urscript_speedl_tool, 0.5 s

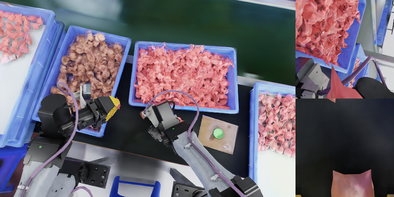R 46 759 79, -20 96 19, 74 2 68, 47. L -106 578 128, 78 40 48, 28 -91 29, 24. Camera 772, 0 97 25, 100 0 0

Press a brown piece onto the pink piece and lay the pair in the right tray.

speedl(in_tool([0.001, -0.001, 0.008, 0.00, 0.01, 0.00]), a=5) # right
rq_move(142) # right
speedl(in_tool([0.000, 0.000, 0.000, 0.00, 0.00, 0.00]), a=5) # left
rq_move(197) # left
